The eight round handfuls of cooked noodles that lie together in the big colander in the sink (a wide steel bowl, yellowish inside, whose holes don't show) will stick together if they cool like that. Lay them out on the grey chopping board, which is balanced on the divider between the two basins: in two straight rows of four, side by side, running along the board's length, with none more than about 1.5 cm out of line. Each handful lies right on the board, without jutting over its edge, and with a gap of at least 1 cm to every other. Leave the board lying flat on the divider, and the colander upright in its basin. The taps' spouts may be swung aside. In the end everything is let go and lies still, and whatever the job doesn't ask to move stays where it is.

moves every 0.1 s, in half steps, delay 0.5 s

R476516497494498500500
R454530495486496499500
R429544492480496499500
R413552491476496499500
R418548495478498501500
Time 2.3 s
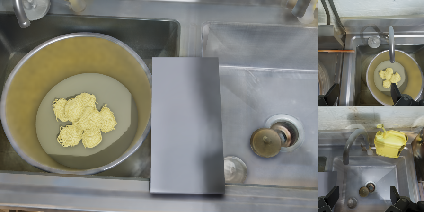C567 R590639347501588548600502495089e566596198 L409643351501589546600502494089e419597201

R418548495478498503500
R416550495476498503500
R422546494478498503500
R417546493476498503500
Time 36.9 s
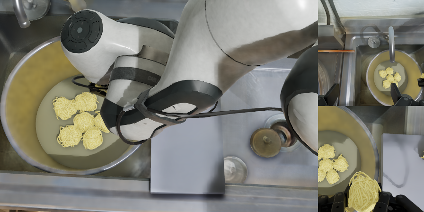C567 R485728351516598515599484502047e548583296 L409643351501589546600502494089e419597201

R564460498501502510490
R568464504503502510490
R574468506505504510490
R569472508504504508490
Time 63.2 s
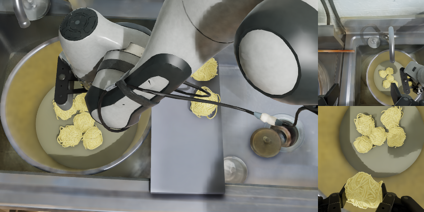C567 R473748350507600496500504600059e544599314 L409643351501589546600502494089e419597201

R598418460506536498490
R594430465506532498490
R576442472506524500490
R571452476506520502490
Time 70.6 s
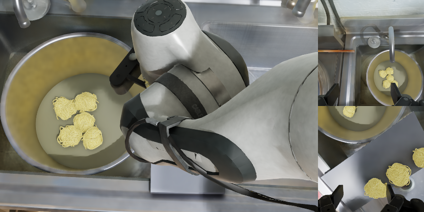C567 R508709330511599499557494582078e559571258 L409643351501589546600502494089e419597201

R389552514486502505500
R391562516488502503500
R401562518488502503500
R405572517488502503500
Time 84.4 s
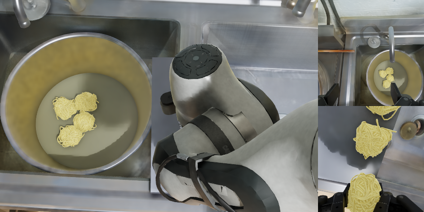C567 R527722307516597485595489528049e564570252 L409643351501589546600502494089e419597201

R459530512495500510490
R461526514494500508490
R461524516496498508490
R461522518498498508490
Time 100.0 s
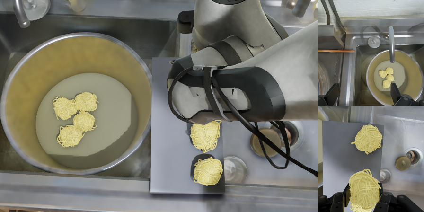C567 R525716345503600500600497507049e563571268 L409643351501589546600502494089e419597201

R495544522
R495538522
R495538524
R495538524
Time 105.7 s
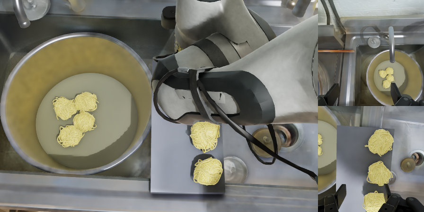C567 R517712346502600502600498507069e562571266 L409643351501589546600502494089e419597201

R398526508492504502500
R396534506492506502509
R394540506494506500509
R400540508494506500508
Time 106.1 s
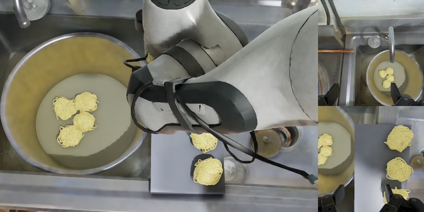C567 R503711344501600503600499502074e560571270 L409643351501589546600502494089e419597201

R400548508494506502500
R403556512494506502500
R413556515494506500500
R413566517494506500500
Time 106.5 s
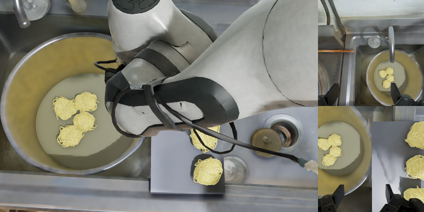C567 R490713343501600503600499499079e557574278 L409643351501589546600502494089e419597201

R413574517496506500500
R419574517496506500500
R421582517498506500500
R421588519498506502500
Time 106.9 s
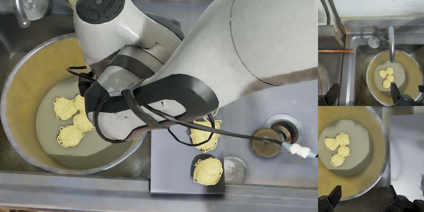C567 R478718342501600502600500495083e552578288 L409643351501589546600502494089e419597201

R427586520498506502500
R431592522498506500500
R433598524500506500500
R437594524500506500500
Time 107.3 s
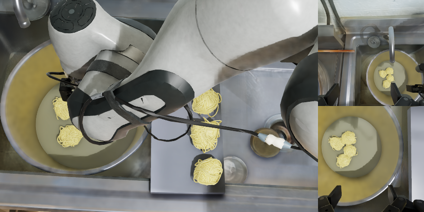C567 R467726341501600501600499492083e546584296 L409643351501589546600502494089e419597201

R437598522500506500500
R437602522500506500500
R441596523
R441602523502504500500
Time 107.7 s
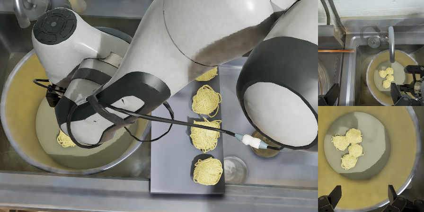C567 R460734341501600500599499489083e539591302 L409643351501589546600502494089e419597201

R443600523502504500500
R447596521502504500500
R457578520
R465570522504502500500
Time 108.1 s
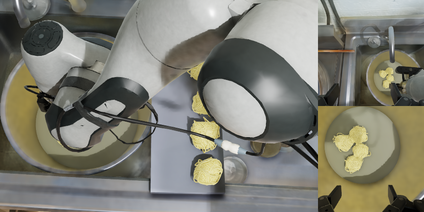C567 R452746342501600499599499485083e531601308 L409643351501589546600502494089e419597201

R473564522
R479560521
R481556519
R483552517
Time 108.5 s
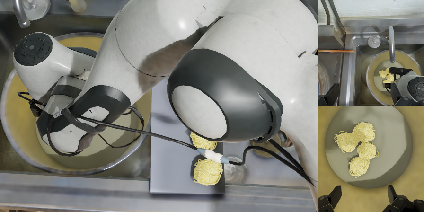C567 R445757343501600498598499482083e524611311 L409643351501589546600502494089e419597201

R485548517
R487546517504500500500
R487544517
R487544515
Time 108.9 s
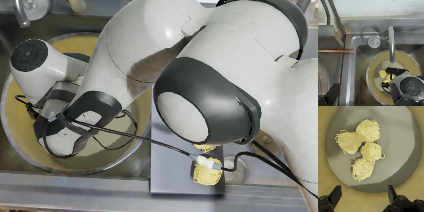C567 R442763344501600498598499481083e521617312 L409643351501589546600502494089e419597201

R489540515
R491536515
R493532514
R495528514
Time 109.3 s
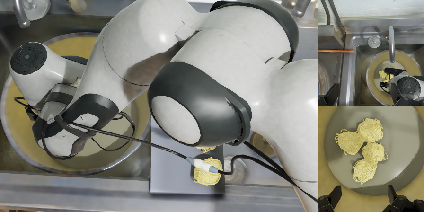C567 R441767344500600498598499481083e519620312 L409643351501589546600502494089e419597201

R497526512
R497526512
R497524510
R494518506
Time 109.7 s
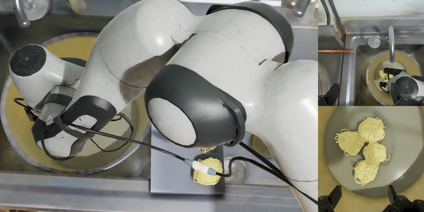C567 R440769344500600498598499480083e518622312 L409643351501589546600502494089e419597201

R496510504
hold
R500496502
R502494500
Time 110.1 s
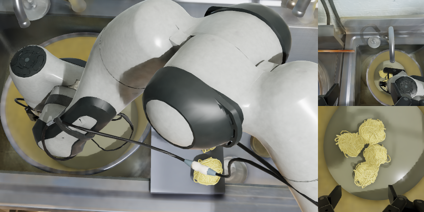C567 R440770345501600500598499481083e518623312 L409643351501589546600502494089e419597201

R504494498
R504494498
R504496498
R504496498
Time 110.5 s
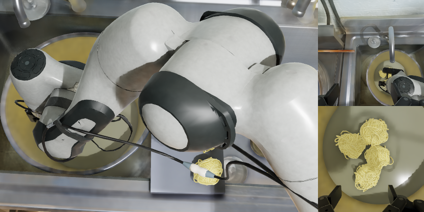C567 R439773346500600500598500481083e516626312 L409643351501589546600502494089e419597201

R504496498
R504496498
R504496498
R504522498
R502548500
R502568500
R496582500
R490572503
R484564505
R484554507
R484548509
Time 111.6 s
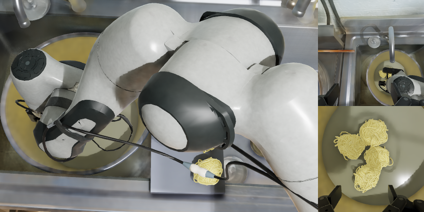C567 R440774346501600500598499481083e516627313 L409643351501589546600502494089e419597201

R486542509
R488534507
R488532507
R490532505
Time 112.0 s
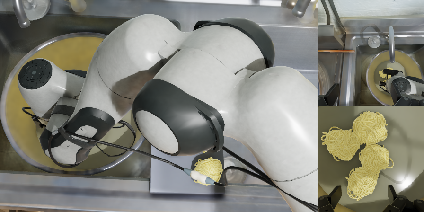C567 R441783345502600500598498481083e514633313 L409643351501589546600502494089e419597201

R492534504
R492536504
R492534504
R490528505
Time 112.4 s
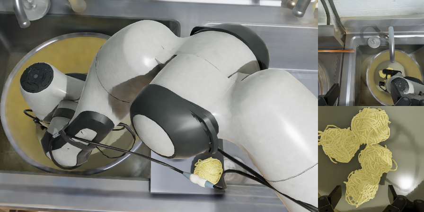C567 R440787345502600500598498481083e513636313 L409643351501589546600502494089e419597201

R490522505
R490518505
R490516507
R492516504
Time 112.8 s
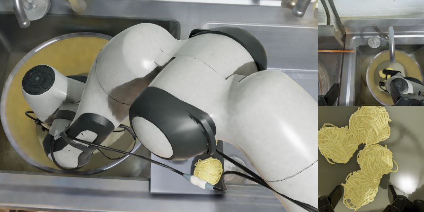C567 R441789345502600500598498480083e513638313 L409643351501589546600502494089e419597201

R494514502
R496508502
hold
hold
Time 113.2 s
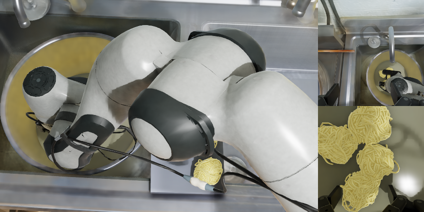C567 R441790345501600500598499480083e513640313 L409643351501589546600502494089e419597201

R500496500
R502496500
R504496498
R504496498
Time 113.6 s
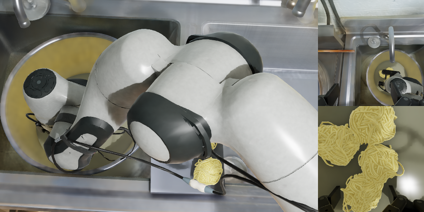C567 R440793346501600500598499480083e512642313 L409643351501589546600502494089e419597201

R504496498
R504496498
R504496498
R504496498
R504496498498500500460
R504496498498500500460
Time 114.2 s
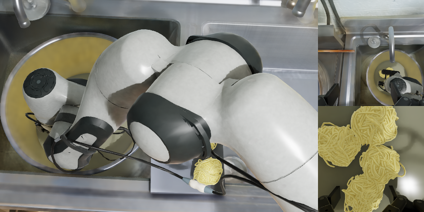C567 R439793346500600500598500481083e512642313 L409643351501589546600502494089e419597201

R504496498498502500460
R504496498498502500460
R504496498498502500460
R504496498498502500460
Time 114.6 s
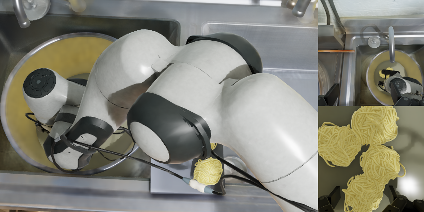C567 R439793346500600500598500481082e512642313 L409643351501589546600502494089e419597201

R504496498498502500460
R504498498
R502498496
R502498494
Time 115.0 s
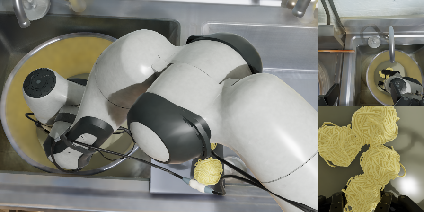C567 R439793346500600501598500481052e512642313 L409643351501589546600502494089e419597201

R500498494
R502478492
R506458492
R514422493
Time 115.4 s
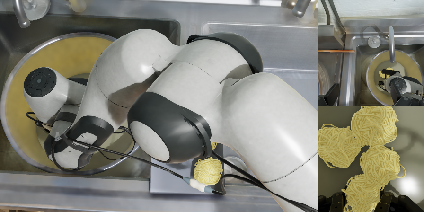C567 R439793347500600501598500481052e512642313 L409643351501589546600502494089e419597201

R524392493
R540374498500498500490
R556368501
R570370506500494498490
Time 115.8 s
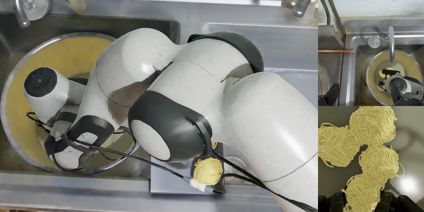C567 R440792346500600500598500481052e513640313 L409643351501589546600502494089e419597201

R579378510498492498490
R581382511498492498490
R579384512498492498490
R575386514498492500490
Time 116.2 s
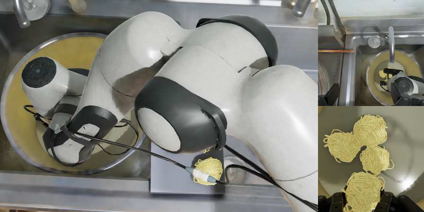C567 R441781346500600500598500481052e515631313 L409643351501589546600502494089e419597201

R573384514498492500490
R571384516498492500490
R571384518500492500490
R573388522500492500490
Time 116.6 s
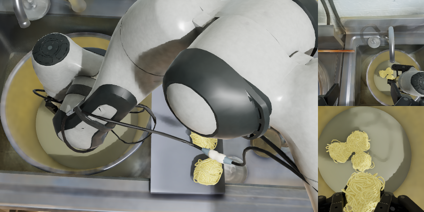C567 R453761349500600501599500485052e525611312 L409643351501589546600502494089e419597201

R576390526500494502490
R580398531500494502490
R584402535500492502490
R580416537500492502490
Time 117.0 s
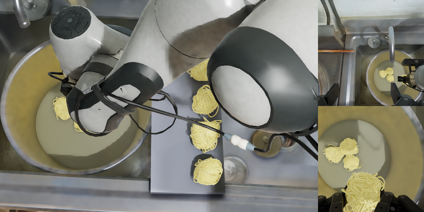C567 R463747352501600500599499488052e535599309 L409643351501589546600502494089e419597201

R574428538502492502490
R558442535502494504490
R556454537502494504490
R558462541500494504490
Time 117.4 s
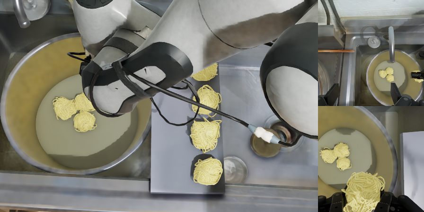C567 R478730356501600499600499493052e547587302 L409643351501589546600502494089e419597201

R554468541500494504490
R546496541500494504490
R534520538
R522536535
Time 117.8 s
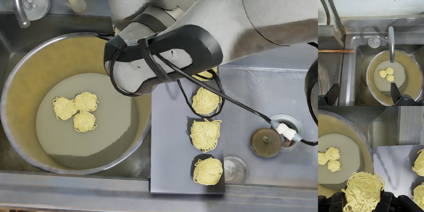C567 R491721361502600500600498496052e554581295 L409643351501589546600502494089e419597201

R506532534504498504490
R490538535504498506490
R482538535504498504490
R480540535506498504490
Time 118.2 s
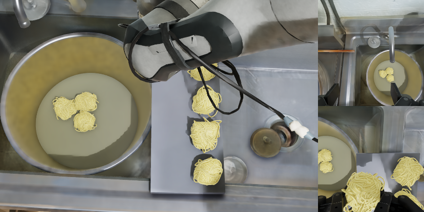C567 R502720364502600499600498500052e558579294 L409643351501589546600502494089e419597201

R480538535506496504490
R478534535506498504490
R478530535506498502490
R478526535506498502490
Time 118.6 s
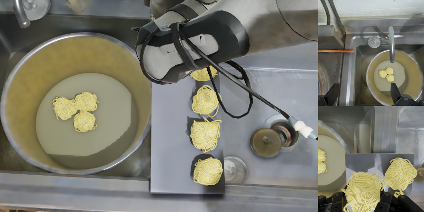C567 R507724364502600498600498499052e559580295 L409643351501589546600502494089e419597201

R478524535506500502490
R476524537506500502490
R476520537506500502490
R476514537508500502490
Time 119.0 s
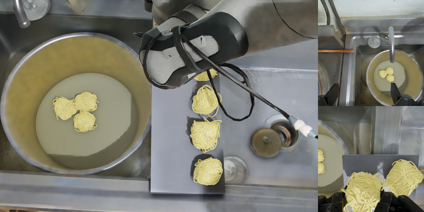C567 R507729364501600497600499500052e558582299 L409643351501589546600502494089e419597201

R474510538508500502490
R474508538508500502490
R476506537506500502490
R476508535506500500490
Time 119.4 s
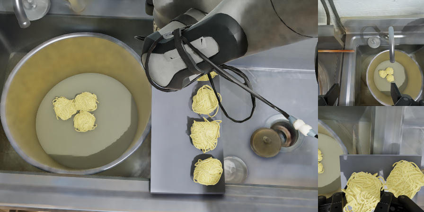C567 R508731364501600497600499501052e558583300 L409643351501589546600502494089e419597201

R478508533
R481508525
R487506517
R494502508
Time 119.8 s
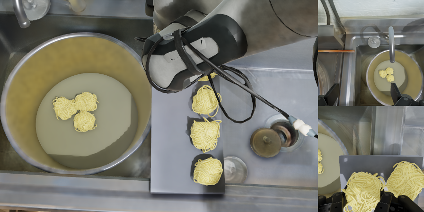C567 R507732364500600497600500501052e558583301 L409643351501589546600502494089e419597201

hold
R504496498
R504494496
R504494496
